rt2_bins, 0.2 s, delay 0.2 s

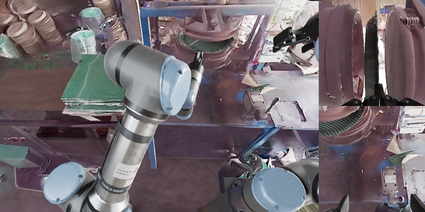R 376 -374 439, 46 0 -89, -1 -100 -1, 88. L 596 -149 264, 96 -29 0, 0 0 100, 2. Camera -108 14 783, 59 4 -81, 4 -100 -2

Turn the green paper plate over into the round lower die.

0 128 128 128 128 128 128 0 129 128 128 128 128 129 255
